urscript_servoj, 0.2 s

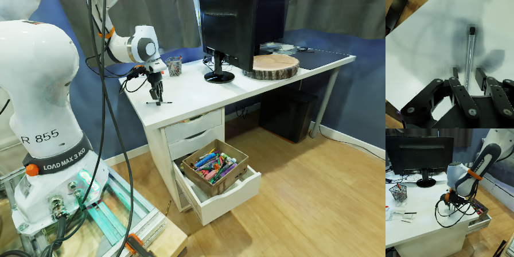R joints 33 30 -5 -126 4 155 82, 480 251 12, -2 -2 -100, 83 56 -3, 36. Camera -33 -487 432, 58 59 -57, 66 -74 -9
servoj([0.5817, 0.5290, -0.0914, -2.1977, 0.0699, 2.7021, 1.4327])
rq_move(151)

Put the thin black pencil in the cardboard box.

servoj([0.5686, 0.5367, -0.0729, -2.2030, 0.0957, 2.7403, 1.4292])
rq_move(154)
